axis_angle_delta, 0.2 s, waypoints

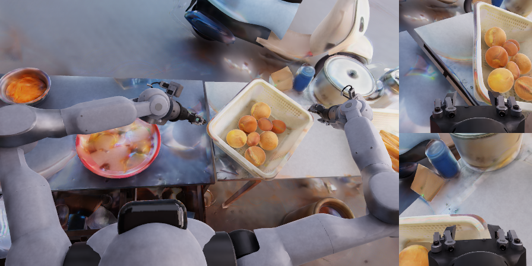R 545 -707 257, 53 -18 -83, -65 -72 -25, 61. L 523 -185 250, 26 -63 -73, -63 -68 36, 61. Camera -6 0 1096, 47 -18 -86, -10 -98 16

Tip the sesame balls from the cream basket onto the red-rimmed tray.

right position: -0.8 -0.5 -0.4; rotation: -0.32 -0.77 -0.55 1.8; gripper: 6.0
left position: 0.9 -1.6 0.2; rotation: -0.71 -0.67 -0.20 0.6; gripper: 6.1
